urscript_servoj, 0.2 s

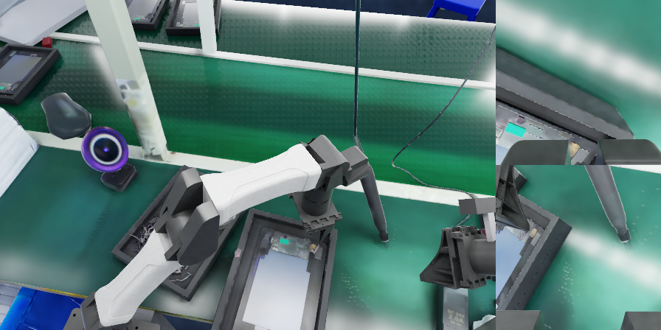R joints -38 81 65 -83 -38 -62, 184 -327 145, 28 57 -77, 44 -79 -42, 20. L joints -53 138 131 -79 0 -77, 251 -124 87, 4 -6 -100, 42 -91 7, 1. Camera -79 -24 771, 59 11 -80, 18 -98 0
servoj([-0.6581, 1.4122, 1.1279, -1.4406, -0.6660, -1.0869]) # right
rq_move(185) # right
servoj([-0.9190, 2.4032, 2.2919, -1.3843, 0.0081, -1.3510]) # left
rq_move(252) # left

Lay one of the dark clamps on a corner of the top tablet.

servoj([-0.9166, 2.4030, 2.2063, -1.3267, 0.0043, -1.3668]) # left
rq_move(255) # left
